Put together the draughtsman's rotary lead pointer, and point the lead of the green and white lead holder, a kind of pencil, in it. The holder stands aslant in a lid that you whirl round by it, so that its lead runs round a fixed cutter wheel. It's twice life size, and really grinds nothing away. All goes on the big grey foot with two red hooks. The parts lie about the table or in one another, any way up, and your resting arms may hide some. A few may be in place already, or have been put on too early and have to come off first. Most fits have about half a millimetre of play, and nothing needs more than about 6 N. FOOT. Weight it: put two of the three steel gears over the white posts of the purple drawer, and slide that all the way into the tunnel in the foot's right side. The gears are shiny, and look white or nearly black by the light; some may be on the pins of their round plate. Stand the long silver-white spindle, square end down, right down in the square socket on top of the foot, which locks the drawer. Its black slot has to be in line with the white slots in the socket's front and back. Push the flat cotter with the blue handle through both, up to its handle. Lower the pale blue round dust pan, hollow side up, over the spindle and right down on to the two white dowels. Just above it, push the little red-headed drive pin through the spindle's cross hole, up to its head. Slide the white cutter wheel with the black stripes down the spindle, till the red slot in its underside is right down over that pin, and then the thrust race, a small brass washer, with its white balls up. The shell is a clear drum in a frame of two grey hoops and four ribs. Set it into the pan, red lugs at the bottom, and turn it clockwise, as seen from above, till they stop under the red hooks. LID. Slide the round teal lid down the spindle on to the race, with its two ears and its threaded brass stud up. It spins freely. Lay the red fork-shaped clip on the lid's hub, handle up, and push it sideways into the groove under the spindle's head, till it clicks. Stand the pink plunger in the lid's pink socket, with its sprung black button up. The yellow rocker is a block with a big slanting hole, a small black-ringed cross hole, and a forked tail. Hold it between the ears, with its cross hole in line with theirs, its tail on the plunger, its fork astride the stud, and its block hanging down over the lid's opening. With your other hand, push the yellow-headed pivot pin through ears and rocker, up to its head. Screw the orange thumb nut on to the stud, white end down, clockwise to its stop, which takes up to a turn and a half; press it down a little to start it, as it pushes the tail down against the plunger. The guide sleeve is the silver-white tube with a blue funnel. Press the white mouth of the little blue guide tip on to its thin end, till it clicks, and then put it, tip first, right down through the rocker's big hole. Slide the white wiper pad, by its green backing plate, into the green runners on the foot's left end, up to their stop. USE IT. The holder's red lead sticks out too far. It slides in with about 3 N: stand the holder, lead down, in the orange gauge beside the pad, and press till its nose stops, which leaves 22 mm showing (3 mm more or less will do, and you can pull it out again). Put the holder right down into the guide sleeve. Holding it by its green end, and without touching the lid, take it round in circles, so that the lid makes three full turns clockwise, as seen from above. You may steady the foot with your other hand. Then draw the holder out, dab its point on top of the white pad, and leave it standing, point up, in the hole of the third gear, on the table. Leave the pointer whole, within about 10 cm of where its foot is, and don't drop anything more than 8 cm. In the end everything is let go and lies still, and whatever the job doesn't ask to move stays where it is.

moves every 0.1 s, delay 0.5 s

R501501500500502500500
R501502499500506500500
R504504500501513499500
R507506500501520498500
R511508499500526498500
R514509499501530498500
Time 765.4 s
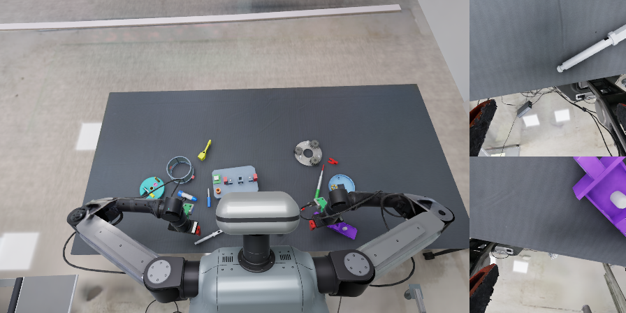C566 R586775289502598479597503523092 L448772280506598482598491485092

R518510499501533496500
R522510498501536496500
R524510498502537496500
R528509497502538495500
R530509496501538496500
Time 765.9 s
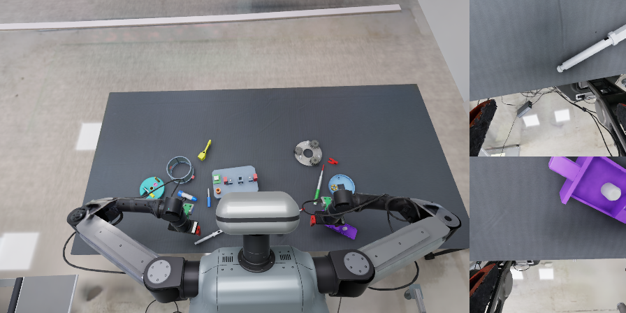C566 R588778290497598482600501491092 L448772280506598482598491485092

R532508495501537496500
R533506494502535495500
R532504493502532495500
R530503493502529496500
R527502494502525497500
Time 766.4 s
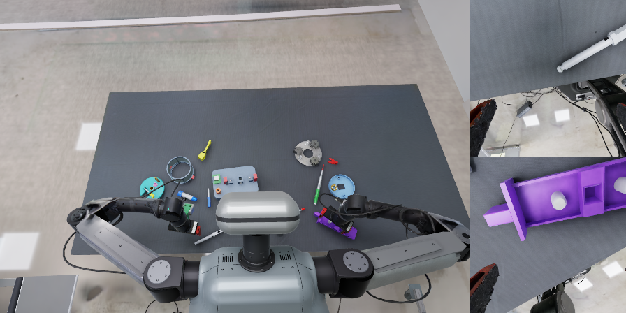C566 R598782292494599490573498432092 L448772280506598482598491485092

R523501494501520497500
R517500494501515498500
R510500496501508499500
R505500496500503499500
R501501498
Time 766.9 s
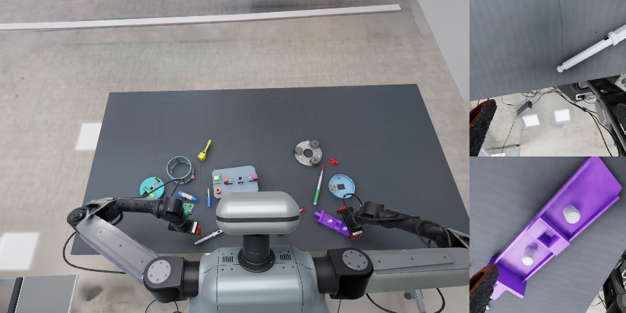C566 R612785292497600499523500403092 L448772280506598482598491485092

R499501498
R498500498
R498500499
hold
R499506499499500501460
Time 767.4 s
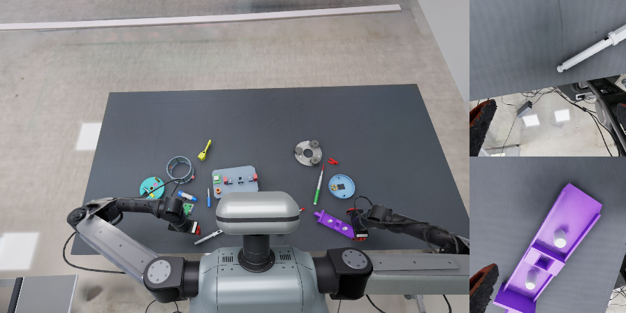C566 R619785291500600502505502400092 L448772280506598482598491485092

R498512499500500501460
R498516499500499500460
R497514497499498500469
R496514498499499501481
R497516499499500501493
R497517498
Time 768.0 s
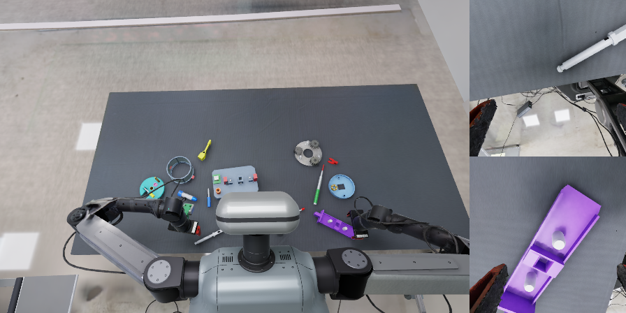C566 R619786291500600502504502400068 L448772280506598482598491485092

R497513498
R497511498
R498512500
R497510500
R497505499
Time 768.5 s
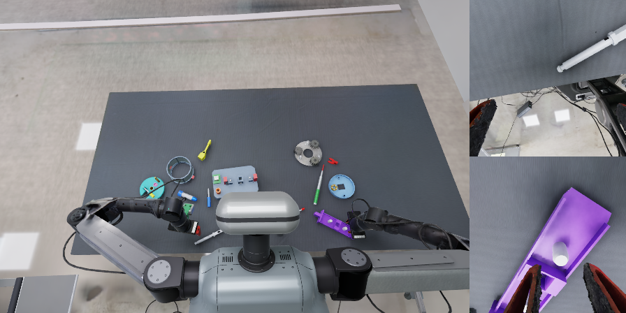C566 R619792291500600502505502400028 L448772280506598482598491485092

R497502499
R498501500500499501472
R498501500500499501472
R499501500500500500486
R499501500500500500486
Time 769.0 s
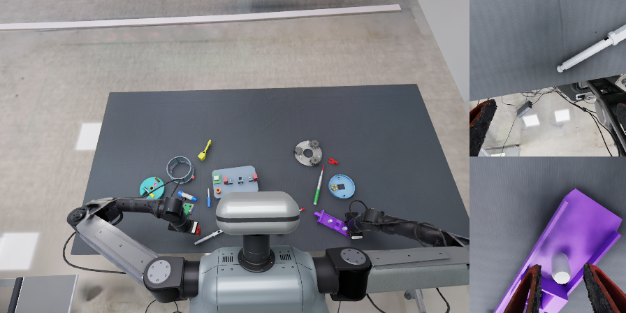C566 R619797290500600501505501400028 L448772280506598482598491485092

R499500500500499500486
R499493500
R499485500
R501475501
R502468503
R504477504
R504489504
R503496501
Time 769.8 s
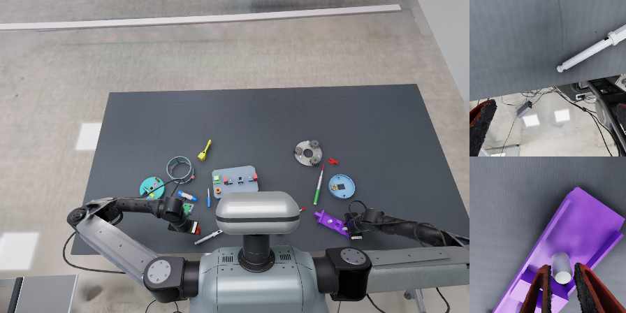C566 R618797290500600500506500400014 L448772280506598482598491485092

R501497500
R501498500
R501498500
hold
hold
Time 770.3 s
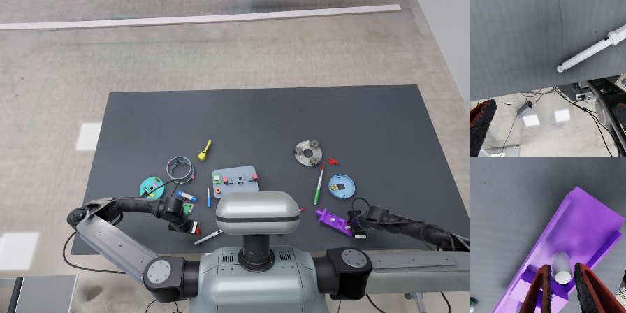C566 R618789290500600501506501400014 L448772280506598482598491485092

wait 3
R499499501
R495499504500496501490
R490498509500491502490
R484497515501487503490
R479496521502482504490
R475494524502478504490
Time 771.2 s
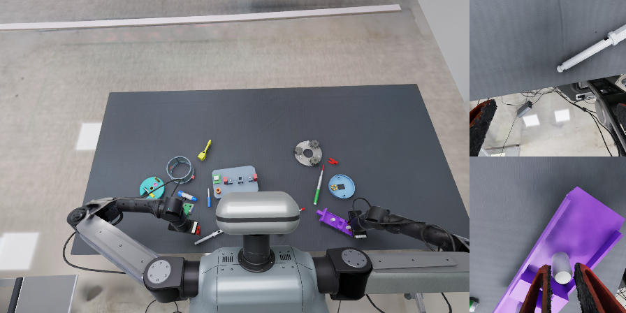C566 R619788290500600501506501400014 L448772280506598482598491485092

R472491527502476504490
R468488529503473504490
R467485531504470504490
R466482531504467503490
R466479531504466503490
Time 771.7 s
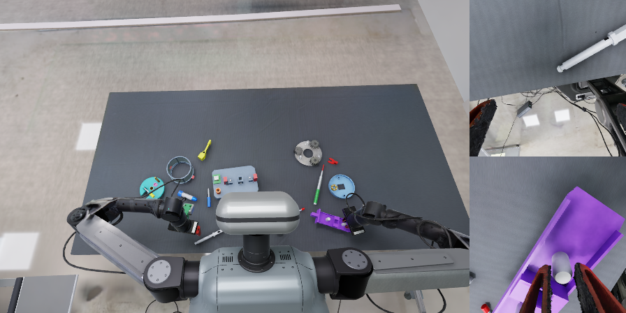C566 R613786294496600500528501404014 L448772280506598482598491485092

R466477530504466503490
R468475528505465502490
R470473525505465500490
R472472522504466500490
R473473520504468499490
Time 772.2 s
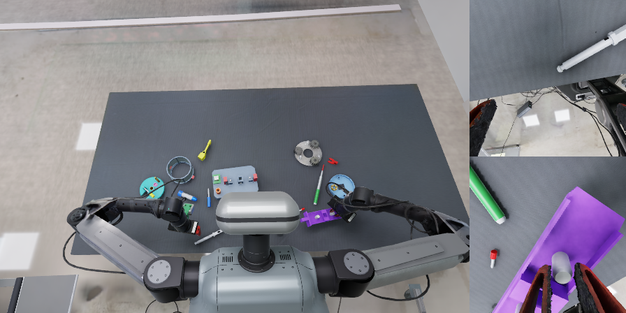C566 R601780304492600499569505428014 L448772280506598482598491485092

R477474518504471499490
R480476516504473499490
R484479513503477498490
R487482510503481498490
R490486508502486499490
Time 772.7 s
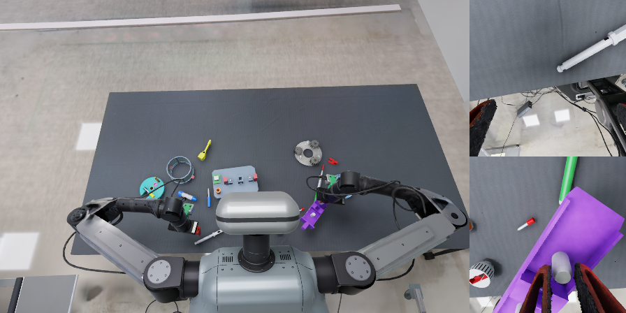C566 R586768314492600497599508488014 L448772280506598482598491485092

R493491505501492499490
R496496503
R498499502
hold
hold
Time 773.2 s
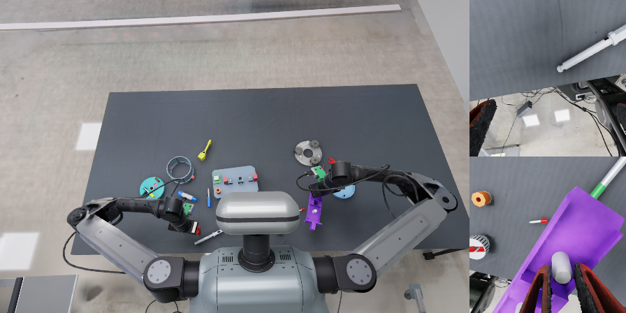C566 R579758318495600499596505529014 L448772280506598482598491485092

hold
R499501501
R498502503500497500490
R496503505501494500490
R495505508501492500490
R493507511500489500490
R491509513500487500490
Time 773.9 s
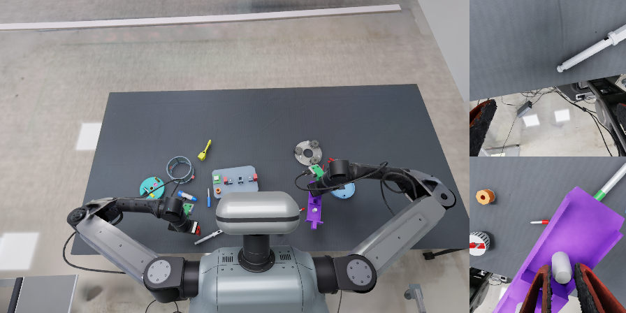C566 R578756319496600499594504534014 L448772280506598482598491485092

R489511514501484500490
R487513515501482500490
R485514515500481500490
R483516516500479500490
R482517517501478500490
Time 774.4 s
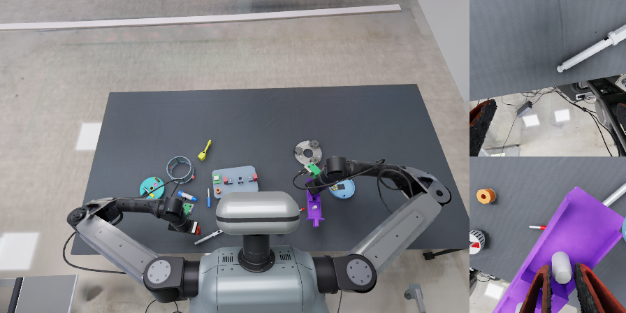C566 R576758323496600499588504547014 L448772280506598482598491485092

R480519517501477500490
R479520516500476500490
R477521515500475500490
R476522515500475500490
R475522514500475500490
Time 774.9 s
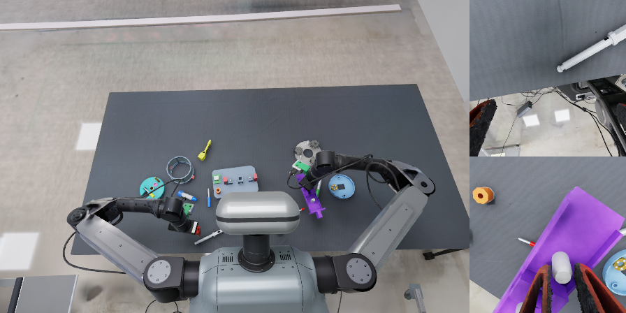C566 R571763330497600500569502572014 L448772280506598482598491485092

R475523512501475500490
R475523511500475500490
R475523509500475500490
R475522509500476500490
R475522506500477500490
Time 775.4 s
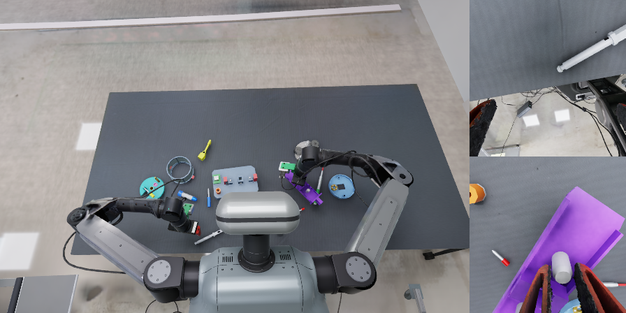C566 R562772339498600500531500595014 L448772280506598482598491485092

R476521505500479500490
R477520504500480500490
R479518503500481500490
R480516502500483500490
R482515501500486500490
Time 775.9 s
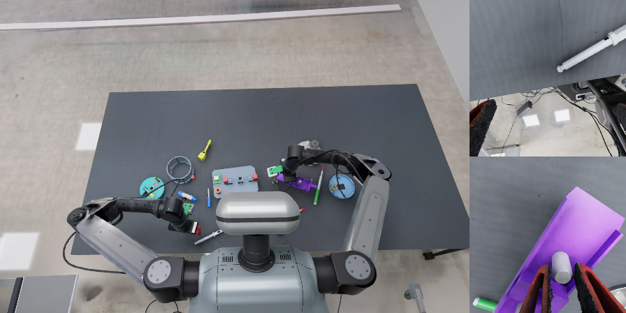C566 R551783346499600501481499598014 L448772280506598482598491485092

R485513501500488500490
R488510500500490500490
R491507500500493500490
R494505501500496501490
R497503501
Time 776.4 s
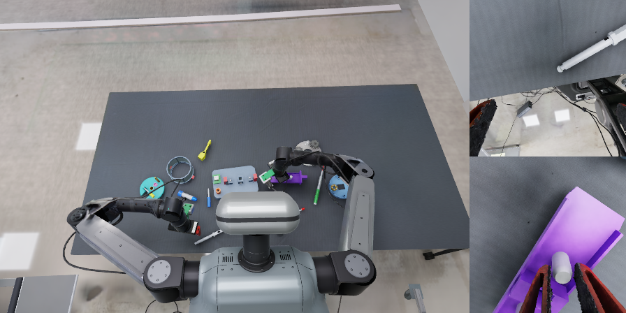C566 R542791348500600500449500586014 L448772280506598482598491485092

hold
hold
hold
hold
R499501500
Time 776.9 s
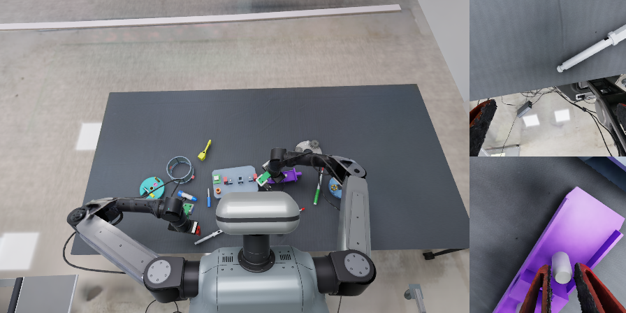C566 R538795348500600499438500578014 L448772280506598482598491485092

R498501500
R497501500
R496501500
R496501499
R496501499
R497501499
R497501500
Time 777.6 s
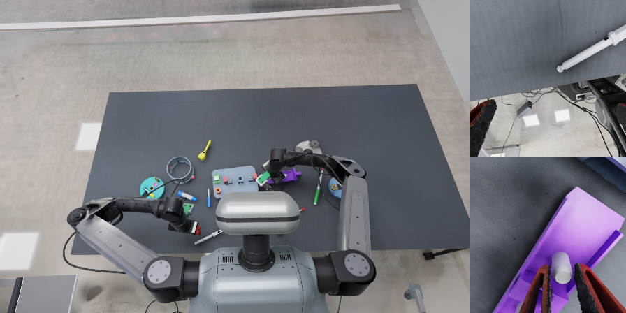C566 R538795348499600500438500578014 L448772280506598482598491485092

R497501500
R497501500
R496501500
R496501500
R496501499
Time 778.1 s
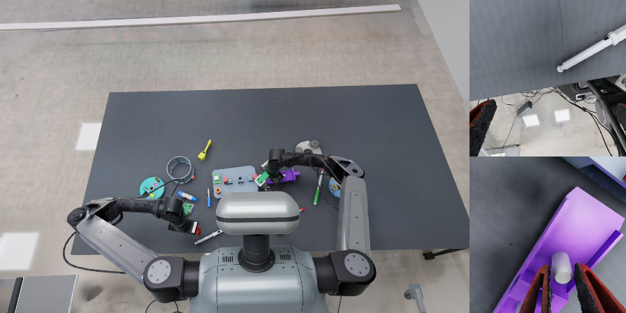C566 R536795348499600500437500578014 L448772280506598482598491485092

R497501499
R497500500
R497500500
R497500500
R497500499
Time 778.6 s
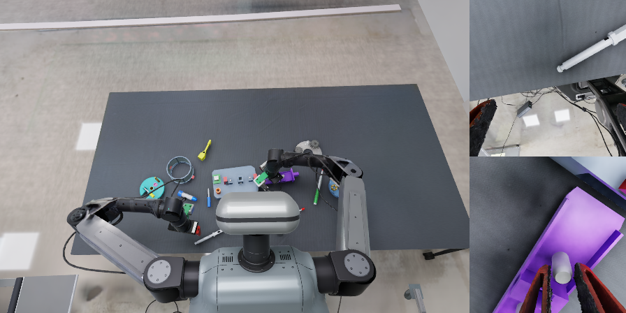C566 R535796348499600500437500578014 L448772280506598482598491485092

R497500499
R496500499
R497500500
R497500500
R497500500
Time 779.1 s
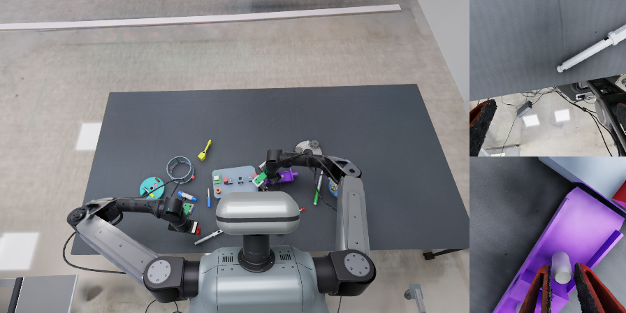C566 R534796348499600500437500578014 L448772280506598482598491485092

R497500499
R497500499
R497500499
R497500499
R498501500
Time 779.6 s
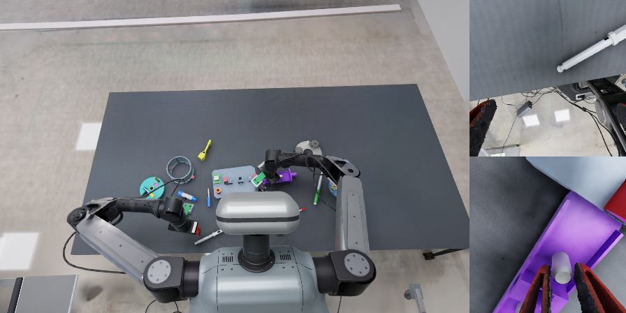C566 R532796348499600500437499578014 L448772280506598482598491485092

R498501500
R497501499
R497501499
R497501499
R497501500
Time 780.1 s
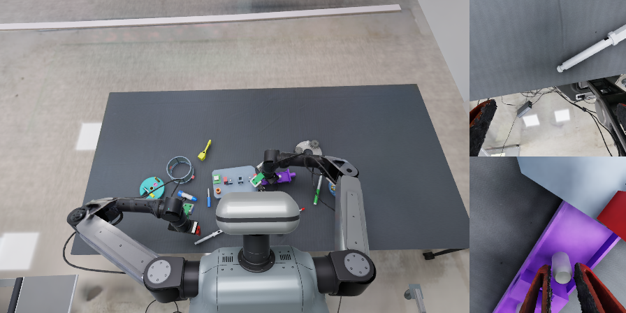C566 R531796347499600500437499578014 L448772280506598482598491485092

R497500499
R498500499
R498501499
R497501499
R497501499
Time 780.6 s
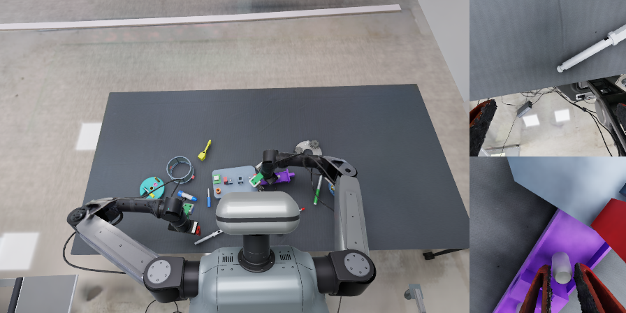C566 R530797347499600500437499578014 L448772280506598482598491485092

R497501500
R497502500
R497502500
R500500500
hold
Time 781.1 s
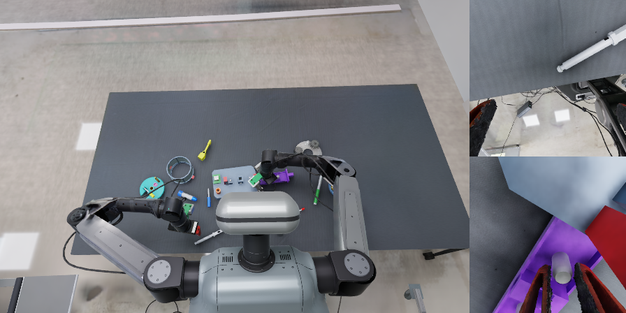C566 R529797347499600500437499578014 L448772280506598482598491485092

hold
hold
R500500500500500500514
R499500500500500500512
R500500500500500500509
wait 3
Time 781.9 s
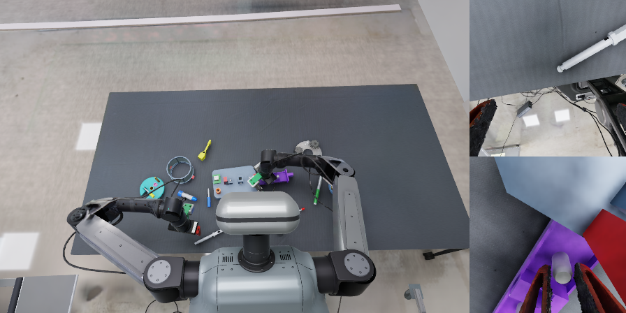C566 R528797347500600500437500578015 L448772280506598482598491485092

R500491500
R500482500
R500472501500500500534
R502466503501500500534
R503476504501500499521
R503489504
R502498501
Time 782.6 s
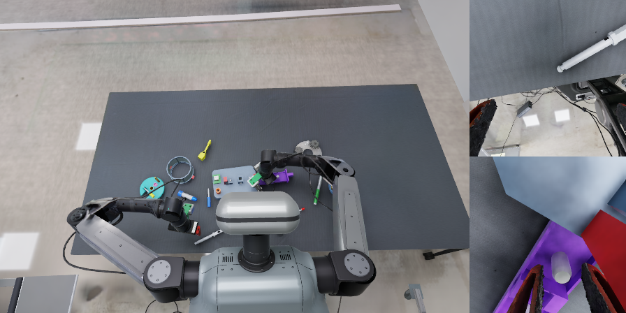C566 R528796347499600500438500578025 L448772280506598482598491485092

hold
R513502506499504500500
R546505524498514499500
R591507544498528499500
R631506553500538498500
